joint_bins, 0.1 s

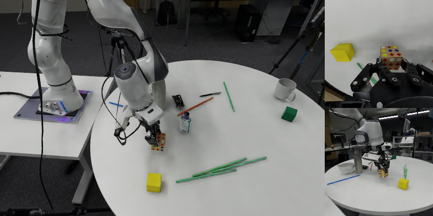R joints 23 24 -46 -134 62 155 -72, 494 -243 78, 27 -2 -96, 5 100 0, 54. Camera 554 -742 736, -6 72 -69, 100 8 0

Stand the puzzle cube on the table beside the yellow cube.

128 128 128 128 128 128 128 41
